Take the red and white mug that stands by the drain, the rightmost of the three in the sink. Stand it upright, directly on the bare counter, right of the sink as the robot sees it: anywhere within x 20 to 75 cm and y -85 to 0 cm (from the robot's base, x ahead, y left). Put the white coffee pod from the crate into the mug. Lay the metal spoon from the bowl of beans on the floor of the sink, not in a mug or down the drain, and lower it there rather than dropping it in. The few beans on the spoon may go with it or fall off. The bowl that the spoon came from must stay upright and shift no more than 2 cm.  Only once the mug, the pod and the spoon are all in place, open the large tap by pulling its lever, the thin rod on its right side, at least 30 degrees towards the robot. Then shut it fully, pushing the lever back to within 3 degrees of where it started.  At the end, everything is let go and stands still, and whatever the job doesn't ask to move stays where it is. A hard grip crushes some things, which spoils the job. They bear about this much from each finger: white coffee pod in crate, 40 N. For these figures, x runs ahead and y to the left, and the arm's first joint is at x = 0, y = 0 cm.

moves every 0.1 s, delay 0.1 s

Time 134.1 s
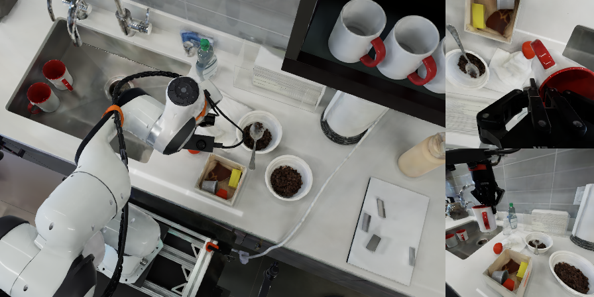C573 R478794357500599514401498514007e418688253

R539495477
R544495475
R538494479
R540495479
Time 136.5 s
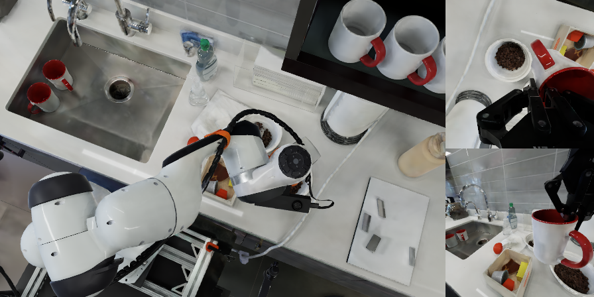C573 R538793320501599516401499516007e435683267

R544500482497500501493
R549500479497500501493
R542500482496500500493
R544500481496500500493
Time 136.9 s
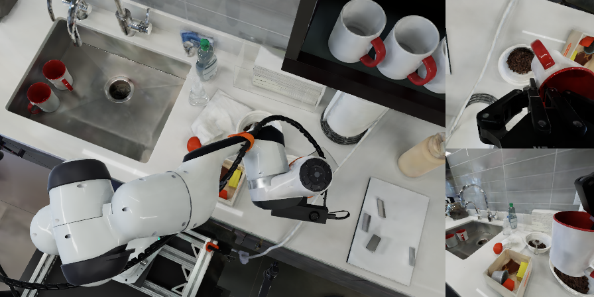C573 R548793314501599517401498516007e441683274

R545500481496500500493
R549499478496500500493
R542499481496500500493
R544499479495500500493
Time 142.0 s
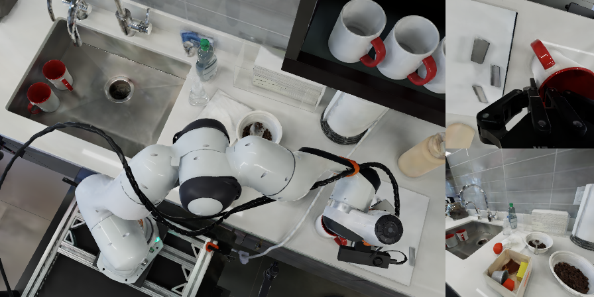C573 R595830289501599514401499517008e489712305

R499494499499501501533
R499483501500501501524
R497455504501501500514
R494432505502501500505
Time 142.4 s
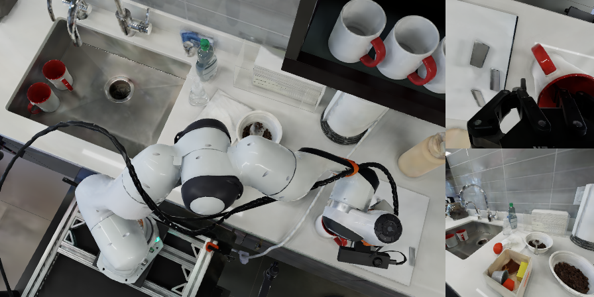C573 R595831287501599511401499516039e490713305

R477433511502501501500
R459441517502501502500
R444457522502500503500
R448474520503500503500
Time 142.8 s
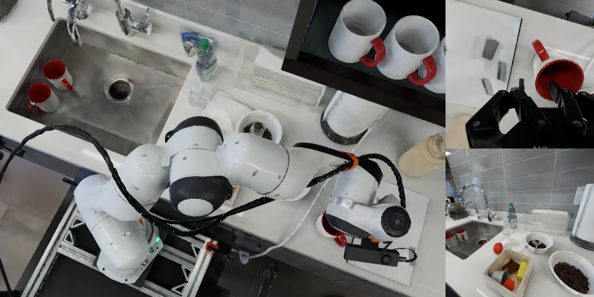C573 R594817288502600509401501515041e484707304

R445484519503500503500
R443488517
R438490517502501501500
R446489517
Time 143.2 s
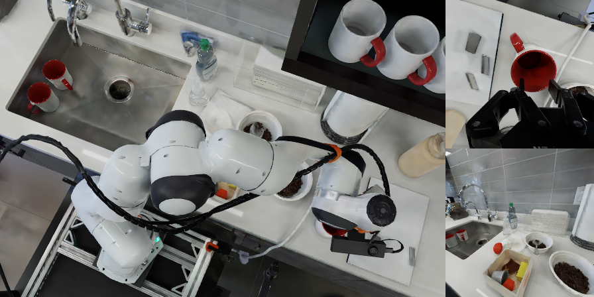C573 R583815292500600508401499512041e476699304

R444488519503501501500
R442488519503500501500
R438489519
R446490517504501501500
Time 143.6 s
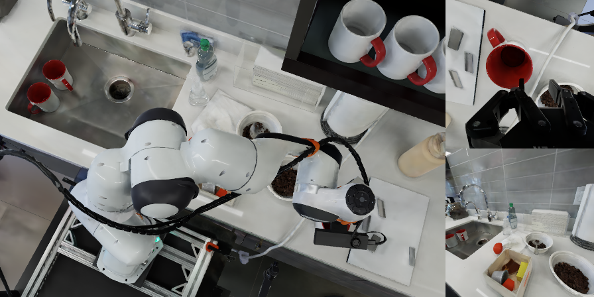C573 R572815296500600505401499511041e467693301

R444490518504501501500
R442491518504500501500
R438491520504500501500
R446492518505501501500
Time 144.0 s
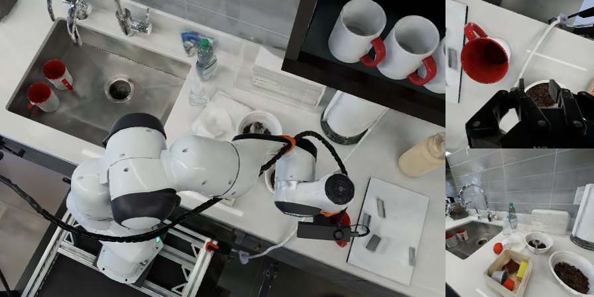C573 R561814299500600502400500509041e459688296

R445492519505501501500
R443493518505501502500
R438494520504500502500
R447494519505501502500
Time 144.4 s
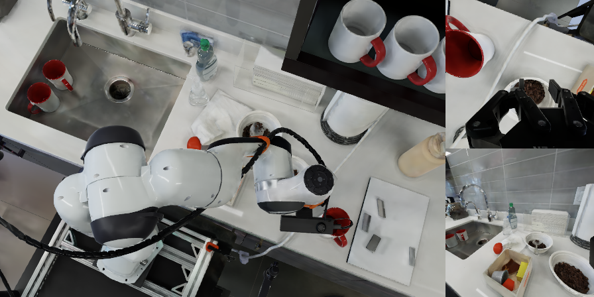C573 R550814303499600500400499507041e451685288

R446494521505501501500
R444494520505501501500
R439495520504500501500
R448495516504501501500
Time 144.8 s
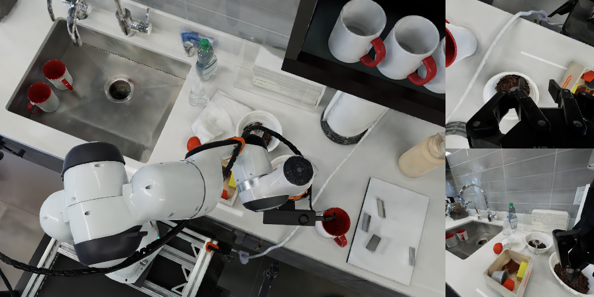C573 R538814307499600500400499505041e444683279

R447495515504501501500
R446495513504501502500
R441495514503501502500
R449495511503501502500
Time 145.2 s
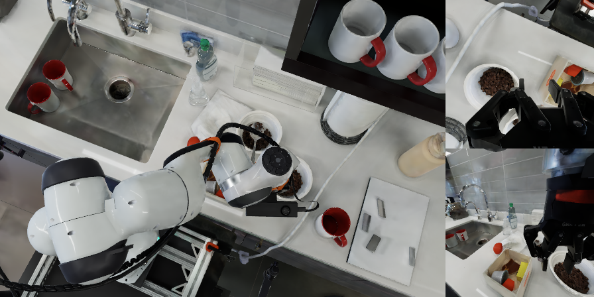C573 R527814312499600499400499503041e437682272

R447495510503501502500
R445495509502501502500
R440496510501501503500
R448496507501501503500
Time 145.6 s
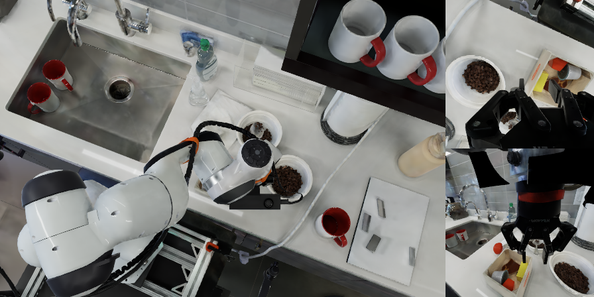C573 R516814317500600499400500501041e431683267

R447498507501501503500
R446501506500500503500
R444503506
R451502504
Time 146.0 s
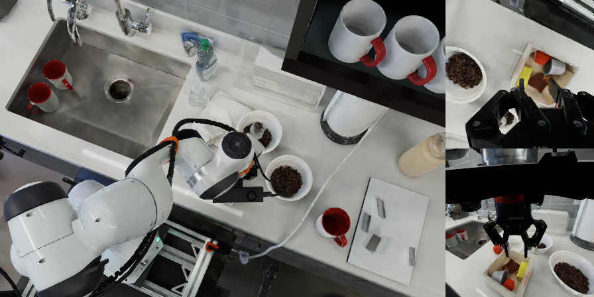C573 R504815321499600499400499499041e425684263

R460508501
R469513499
R474516498
R478517500
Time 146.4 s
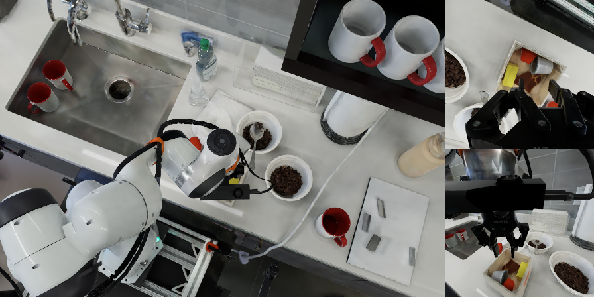C573 R496818322499600498400498498041e422685261

R481516500
R484515500
R486513500500502502500
R486512500
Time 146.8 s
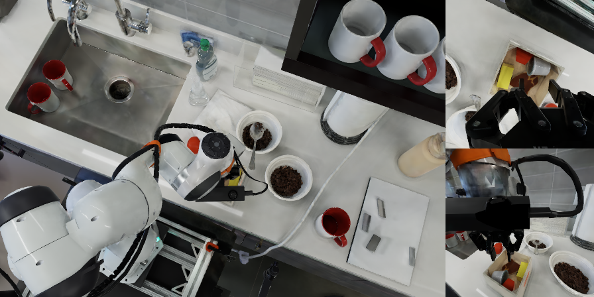C573 R493822322499600499400499498041e423684262

R486512500
R486512501
R487509501e507501494
R488506500e506502492
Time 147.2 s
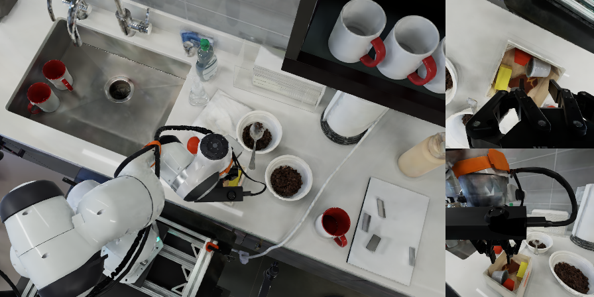C573 R492824322499600498400499498041e425684264

R488504500
R489502500501502502500
R489502500501502502500
R489502499501502503500
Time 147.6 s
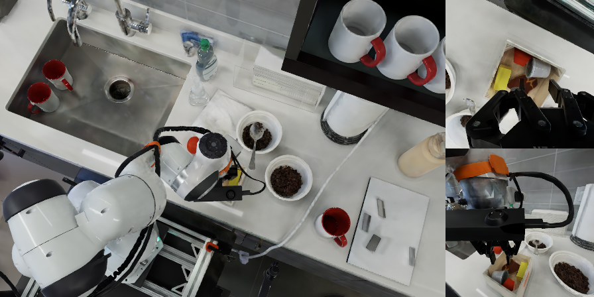C573 R492825323499600498400499498041e426684264

R490501500501502502500
R493500500
R495498500
R497497500
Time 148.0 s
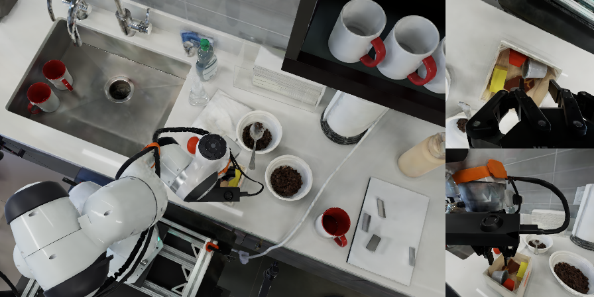C573 R490826323497600498400497499041e427684263

R498497500
R499498499
R500498498
R500499498
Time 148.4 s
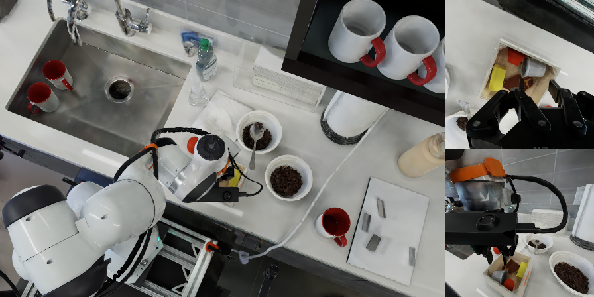C573 R489826323498600499400498500041e426684262

hold
hold
hold
hold
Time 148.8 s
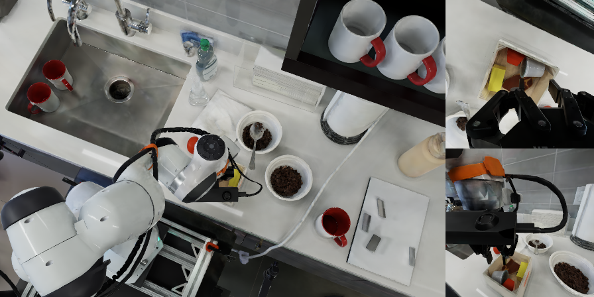C573 R489826323497600499400497499041e426684262

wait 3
R503510499
R504520499500500499500
R504527499
R503532499
R502533499
R502532500
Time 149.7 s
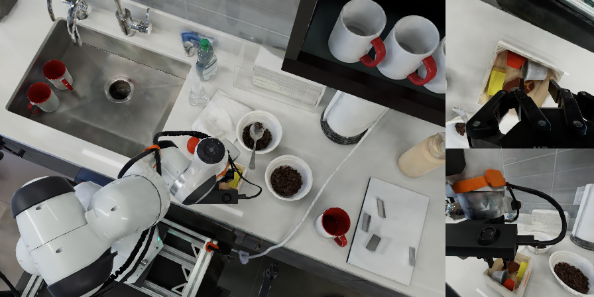C573 R489830322498600499400498501041e430683267

R502527501
R502522502
R502517502
R503514503
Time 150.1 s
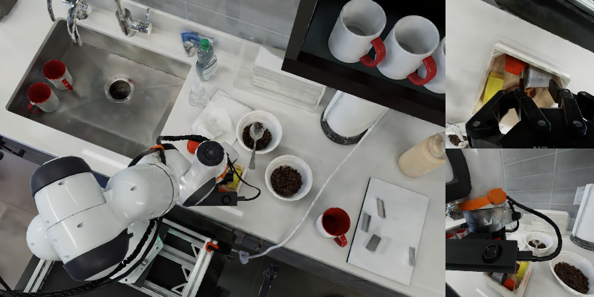C573 R489837322498600498400498500041e436682274

R503511503
R504508503
R504507503
R504505503
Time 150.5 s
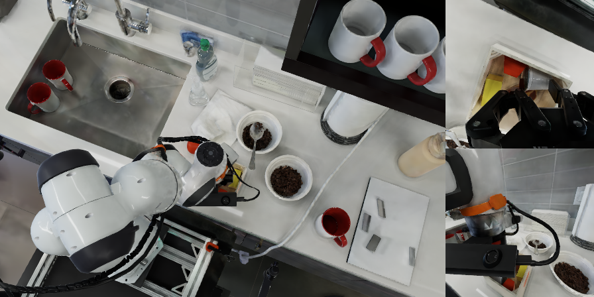C573 R489839321498600498400498500041e439682277

R504505503
R505505504
R507505503
R509504503
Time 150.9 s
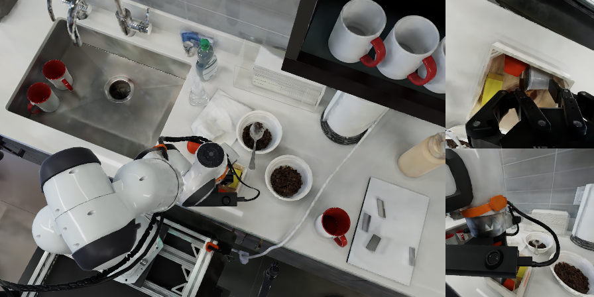C573 R489839322498600499400498500041e440682278

R510502503
R511501503
R511501503
R510501503
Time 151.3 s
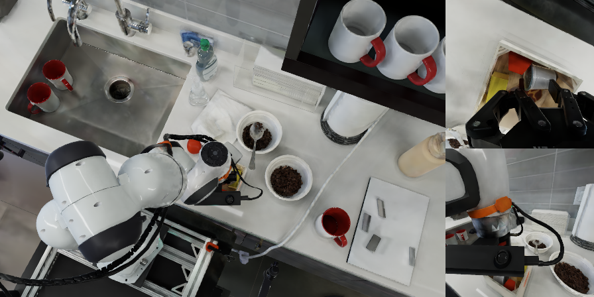C573 R492840323498600499400498500041e442682281

R507501502
R504500501
hold
hold
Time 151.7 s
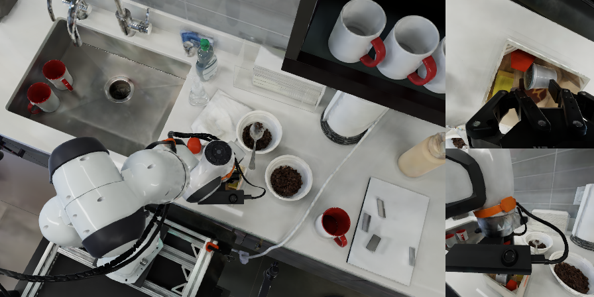C573 R494840324498600499400498500041e443683283

hold
hold
R500498500500500500514
R500496500500500500514
R497496499501506499511
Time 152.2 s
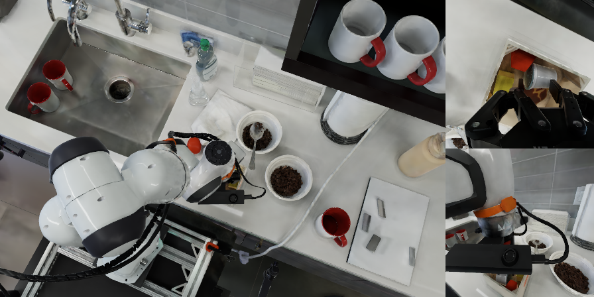C573 R494840324498600499400498500049e443683283

R494496498501513499500
R492496497501516498500
R491496497501516498500
R491496498501511498500
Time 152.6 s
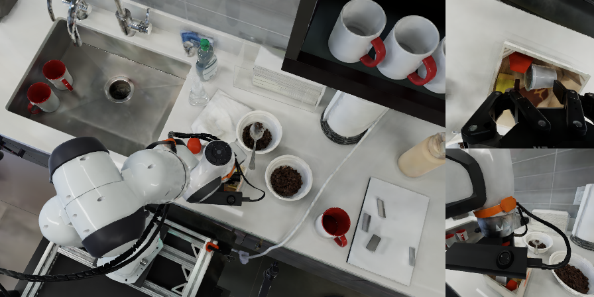C573 R494840323498600499400499509055e443683283

R492496499502507498500
R494496499502504498500
R495497499502503499500
R495499500
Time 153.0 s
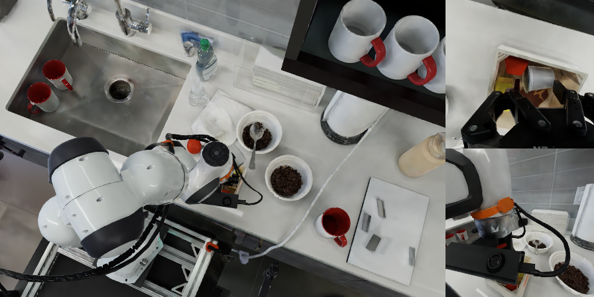C573 R493840323499600499401499515055e442682283

R495502500
R495505500
R494508499
R495509499
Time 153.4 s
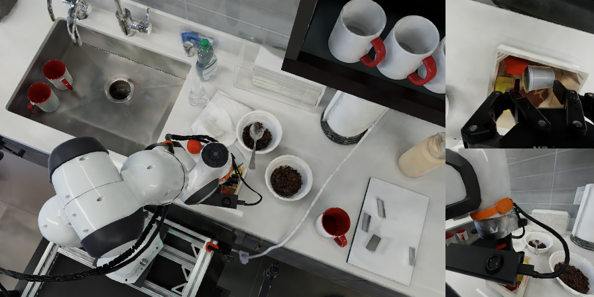C573 R493841323500600500401500516055e443683284

R495508499
R496506499
R496503499
R497502499
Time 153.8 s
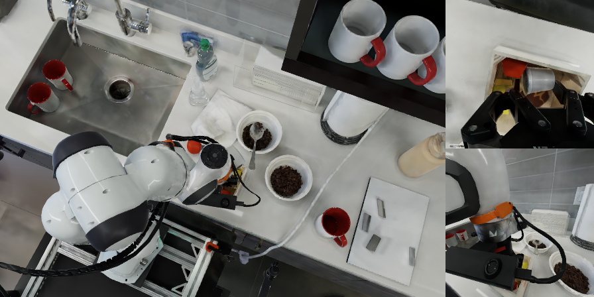C573 R493843323500600500401500517055e444683286

R497501500
R497501500
R497501500
R497501499
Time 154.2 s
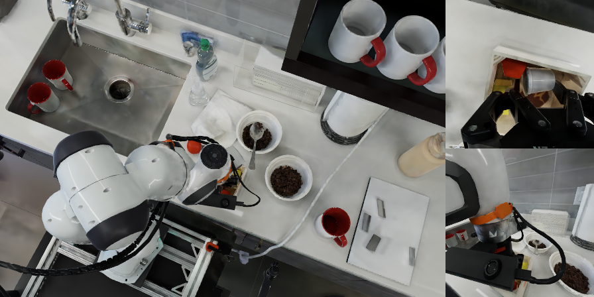C573 R493843323500600500401500517055e444683286

R498500499
hold
hold
hold
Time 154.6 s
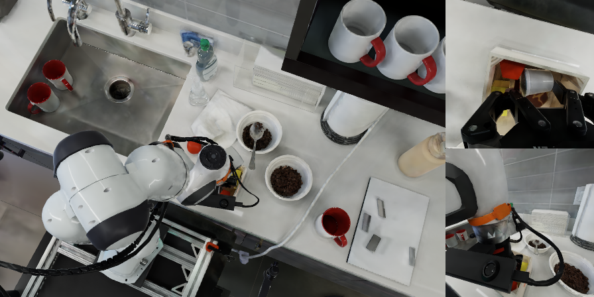C573 R492843323500600500401500517055e444683286

hold
R500499500500500500460
R500499500500500500460
R500499500500500500460
R500499500500500500460
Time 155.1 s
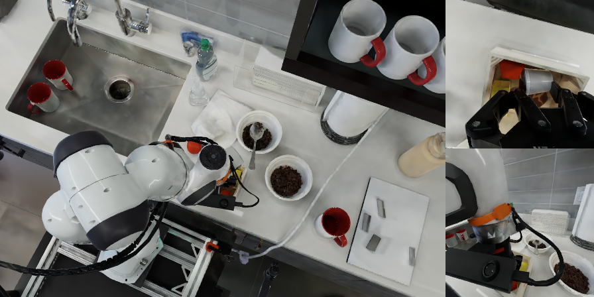C573 R492843323500600500401500517041e444683286

R500499500500500500460
R500499500500500500460
R500499500500500500460
hold
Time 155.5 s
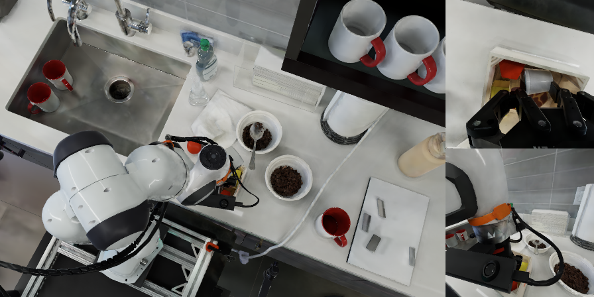C573 R492843323500600500401500517039e444683286

hold
hold
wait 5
R500491500
R500483500
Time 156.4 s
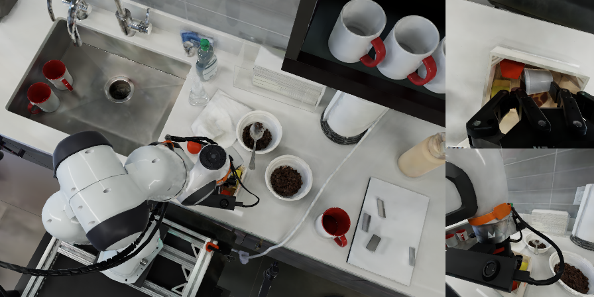C573 R492843323500600500401500516039e443683285

R499461500
R500442502
R501426503
R502417503
